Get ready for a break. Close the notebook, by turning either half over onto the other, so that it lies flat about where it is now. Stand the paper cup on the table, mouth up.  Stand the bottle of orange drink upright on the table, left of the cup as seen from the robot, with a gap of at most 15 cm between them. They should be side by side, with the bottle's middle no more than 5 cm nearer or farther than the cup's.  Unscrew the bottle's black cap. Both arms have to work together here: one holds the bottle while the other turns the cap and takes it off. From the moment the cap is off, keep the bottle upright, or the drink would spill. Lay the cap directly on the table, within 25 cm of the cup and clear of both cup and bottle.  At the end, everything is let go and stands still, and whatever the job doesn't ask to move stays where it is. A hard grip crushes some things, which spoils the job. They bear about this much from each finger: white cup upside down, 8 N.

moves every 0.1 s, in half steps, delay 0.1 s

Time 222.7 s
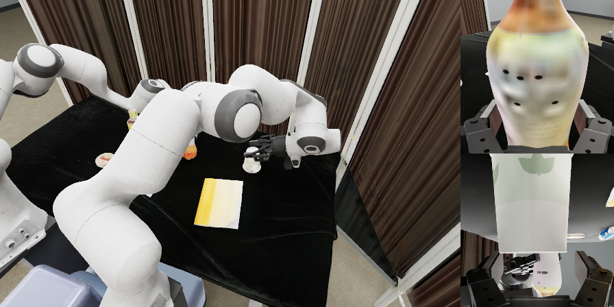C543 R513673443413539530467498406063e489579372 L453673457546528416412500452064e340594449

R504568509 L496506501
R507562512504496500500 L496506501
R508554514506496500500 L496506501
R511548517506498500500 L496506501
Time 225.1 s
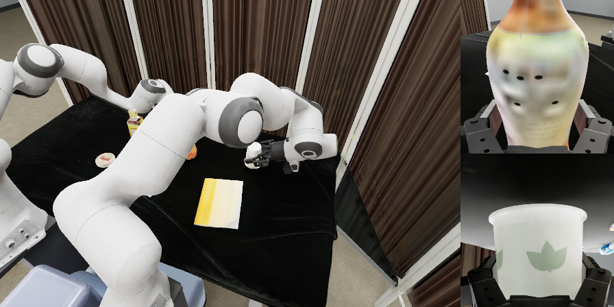C543 R513681445414541529468500405062e490584373 L453673457546528416412500452064e340594449

R499494498502500506500 L496506501
L496506501
L496506501
L496506501
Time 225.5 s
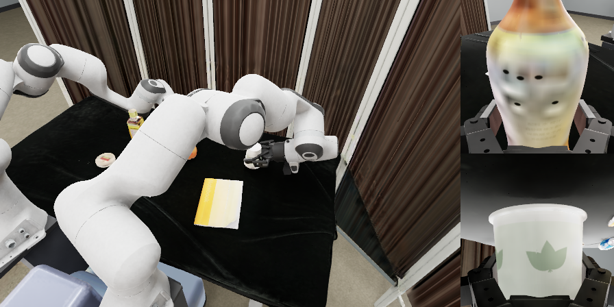C543 R513681444412538530468500405062e491584372 L453673457546528416412500452064e340594449

L496506501
L496506501
L496506501
L496506501
L496506501
R501490502489508504500 L496506501
R497478503478516511500 L496506501
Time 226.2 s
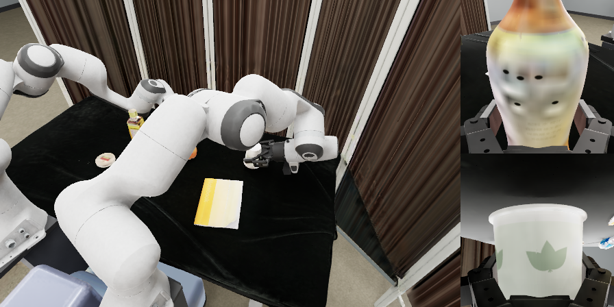C543 R513680444412538529468500405062e491584372 L453673457546528416412500452064e340594449

R493458505465528521500 L496506501
R489438509455536527500 L496506501
R483418511443548536500 L496506501
R475404512435558543500 L496506501
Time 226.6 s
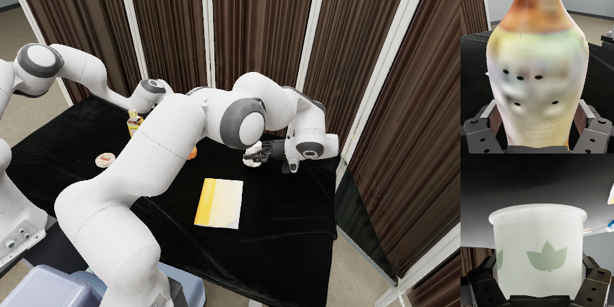C543 R513677445412537530460477411062e490581371 L453673457546528416412500452064e340594449

R468398513431562549500 L496506501
R460398512428562553500 L496506501
R451404513427560555500 L496506501
R444412516426560558500 L496506501
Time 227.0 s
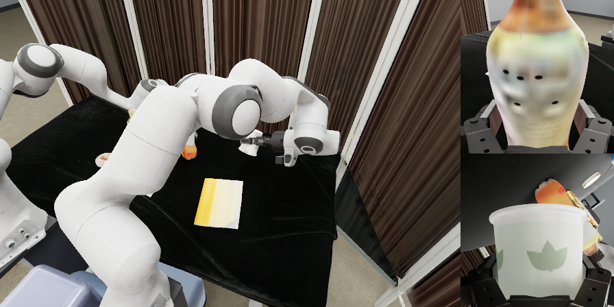C543 R510663447414530541450437440062e487572368 L453673457546528416412500452064e340594449

R437426521424558558500 L496506501
R432440525423558559500 L496506501
R429460527421556562500 L496506501
R425474528422556564500 L496506501
